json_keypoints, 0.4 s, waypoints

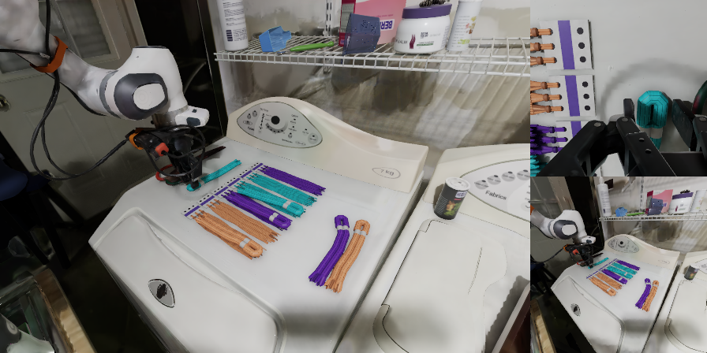R 486 94 30, -1 -2 -100, 2 100 -2, 41. Camera 194 -488 446, 59 58 -57, 66 -75 -8
{"arm": {"points": [487.2, 95.6, 150.4, 484.9, 63.0, 30.9, 486.1, 124.4, 29.9]}}

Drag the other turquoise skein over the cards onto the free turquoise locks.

{"arm": {"points": [492.9, 96.6, 135.3, 491.1, 66.0, 15.3, 493.9, 127.6, 15.4]}}
